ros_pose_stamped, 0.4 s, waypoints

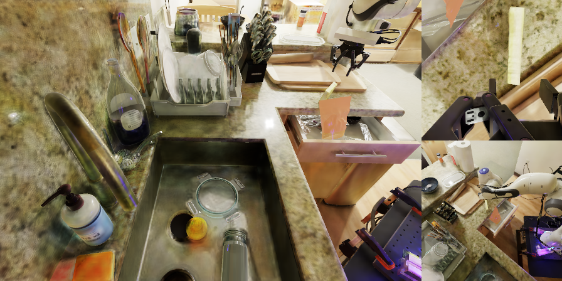R 613 -340 126, 0 -3 -100, 98 20 0, 54. Camera 267 618 494, 58 -44 -68, -59 -81 2
pose: {position: {x: 0.6130, y: -0.3399, z: 0.1260}, orientation: {x: 0.634, y: 0.773, z: -0.010, w: 0.009}}
gripper: {position: 0.0539}

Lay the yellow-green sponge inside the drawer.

pose: {position: {x: 0.6175, y: -0.3406, z: 0.1188}, orientation: {x: 0.627, y: 0.779, z: 0.001, w: 0.000}}
gripper: {position: 0.0535}
